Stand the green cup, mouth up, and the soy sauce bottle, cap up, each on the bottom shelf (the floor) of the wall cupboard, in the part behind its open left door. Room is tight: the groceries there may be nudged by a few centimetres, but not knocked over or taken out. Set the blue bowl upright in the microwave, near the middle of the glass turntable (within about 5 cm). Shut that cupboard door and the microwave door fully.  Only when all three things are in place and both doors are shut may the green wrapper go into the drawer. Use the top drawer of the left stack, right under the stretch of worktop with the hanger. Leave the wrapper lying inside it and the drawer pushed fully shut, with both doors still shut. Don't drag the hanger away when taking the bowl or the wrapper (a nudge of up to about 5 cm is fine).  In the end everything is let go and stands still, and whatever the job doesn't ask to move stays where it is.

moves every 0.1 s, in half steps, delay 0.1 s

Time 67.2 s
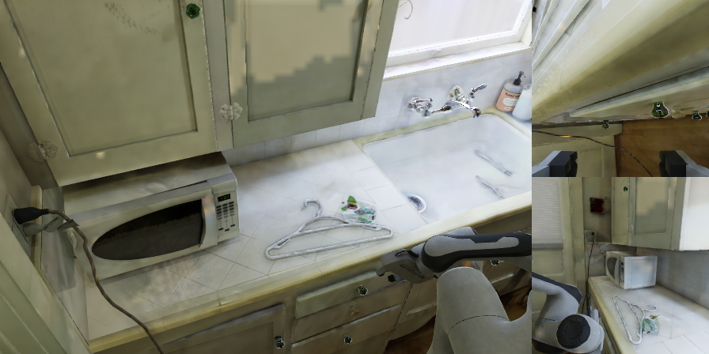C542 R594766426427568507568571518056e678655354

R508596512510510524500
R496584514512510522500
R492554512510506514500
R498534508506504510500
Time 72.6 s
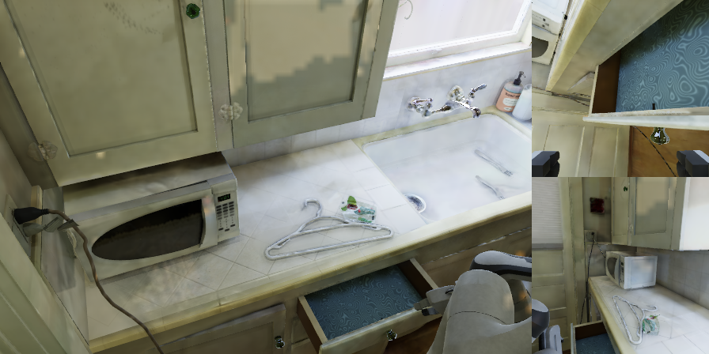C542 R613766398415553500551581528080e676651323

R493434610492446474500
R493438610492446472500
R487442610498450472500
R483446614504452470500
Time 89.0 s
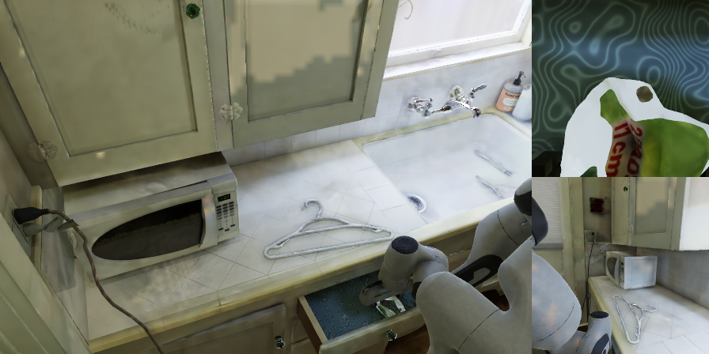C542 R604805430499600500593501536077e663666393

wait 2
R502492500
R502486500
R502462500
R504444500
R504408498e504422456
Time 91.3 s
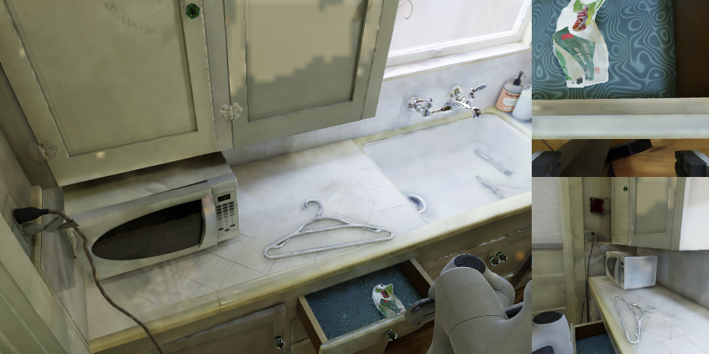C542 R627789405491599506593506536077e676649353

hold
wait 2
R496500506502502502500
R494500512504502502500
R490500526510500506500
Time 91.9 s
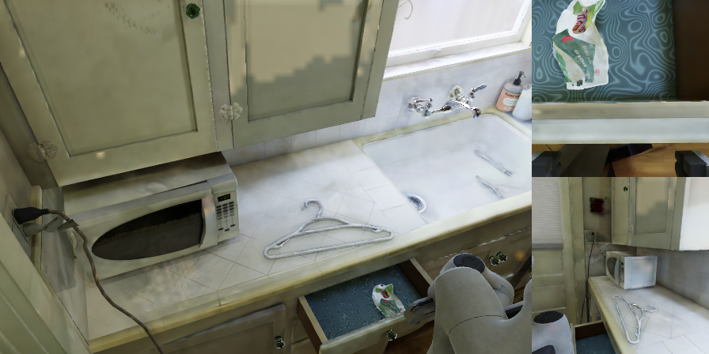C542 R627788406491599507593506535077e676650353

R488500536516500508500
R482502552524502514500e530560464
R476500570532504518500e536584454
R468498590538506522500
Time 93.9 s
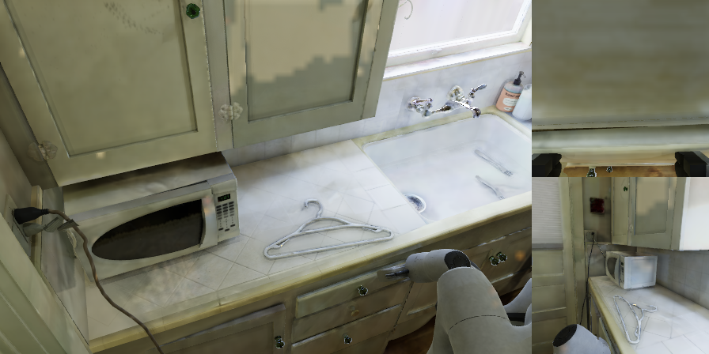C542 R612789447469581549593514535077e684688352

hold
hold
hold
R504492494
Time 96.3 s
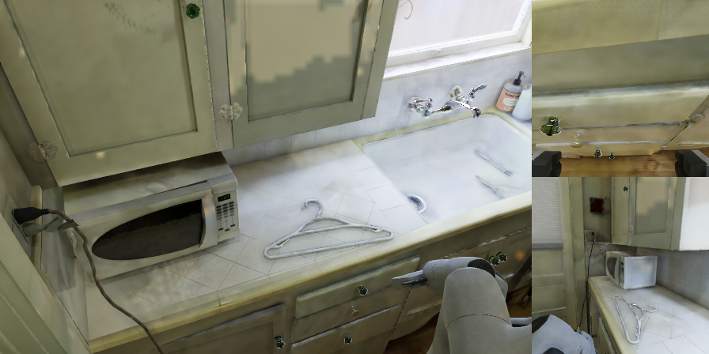C542 R617777432469581550593514535077e684673338

hold
hold
hold
hold
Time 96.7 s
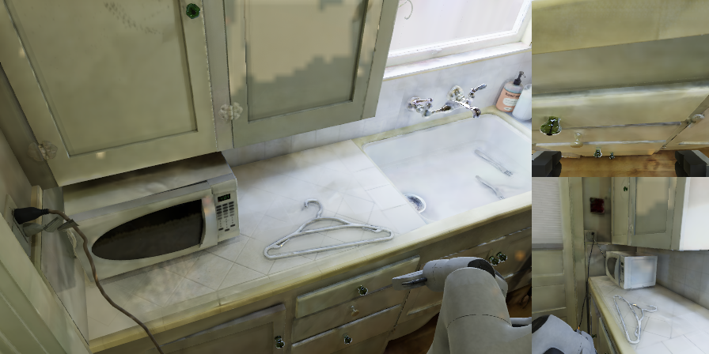C542 R617777432469581550593514535077e684673338

hold
hold
hold
hold
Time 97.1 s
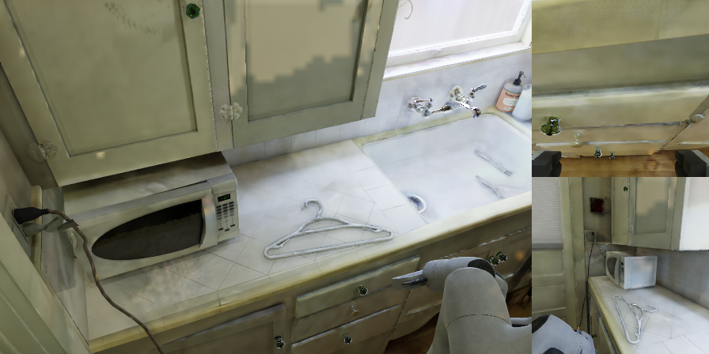C542 R617777432469581550593514535077e684673338

done
